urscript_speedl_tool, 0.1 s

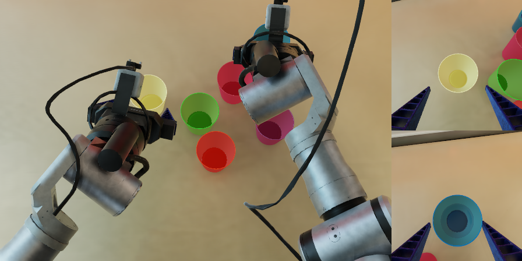R 153 958 468, 5 73 68, 100 0 -7, 87. L -105 936 331, 16 72 67, 97 0 -22, 96. Camera 1032, 0 96 29, 100 0 0

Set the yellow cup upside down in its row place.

speedl(in_tool([0.049, 0.006, -0.201, 0.00, 0.00, 0.00]), a=5) # right
rq_move(39) # right
speedl(in_tool([0.008, 0.002, 0.144, -0.04, 0.00, 0.07]), a=5) # left
rq_move(23) # left
